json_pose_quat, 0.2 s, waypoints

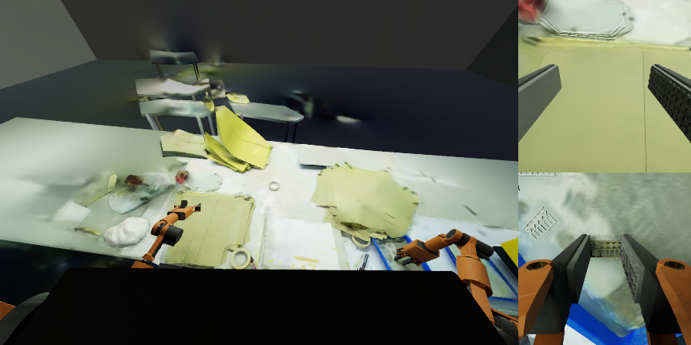R 309 -730 33, 0 -1 -100, -60 -80 0, 27. L 559 388 163, 74 0 -67, -1 -100 -1, 73. Base. Camera 54 -1 969, 69 1 -73, 1 -100 -1
{"right": {"position": [0.309, -0.730, 0.033], "rotation": [0.004, 0.948, -0.318, 0.004], "gripper": 0.027}, "left": {"position": [0.559, 0.388, 0.163], "rotation": [0.002, -0.913, 0.008, -0.407], "gripper": 0.073}, "base": [0.000, 0.000, 0.000]}

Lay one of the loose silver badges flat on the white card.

{"right": {"position": [0.309, -0.729, 0.052], "gripper": 0.023}, "left": {"position": [0.559, 0.387, 0.163], "rotation": [0.002, -0.913, 0.008, -0.408]}, "base": [0.000, 0.000, 0.001]}
